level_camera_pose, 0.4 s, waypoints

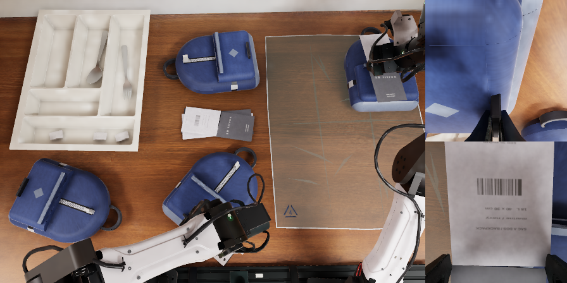R 415 768 462, -5 94 33, 99 1 11, 73. L -62 810 87, -33 90 27, -63 0 -78, 6. Camera 896, -2 95 32, 100 2 0
R604692366495594533599501511073 L485702272467590527437500422006

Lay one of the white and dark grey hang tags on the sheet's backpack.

R611693369500593536600499502068 L485702272466590526438499422000
